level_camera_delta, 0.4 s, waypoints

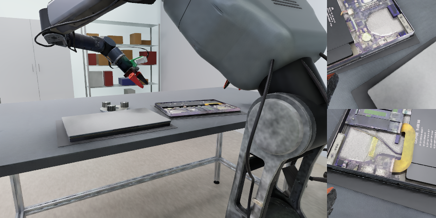R 365 148 1124, -60 70 -38, -52 2 85, 94. L -90 115 963, 69 71 -9, -13 0 -99, 93. Camera 254, 0 23 97, 100 0 0

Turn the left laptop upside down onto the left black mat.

R500500500500500500500 L409556383505476466501
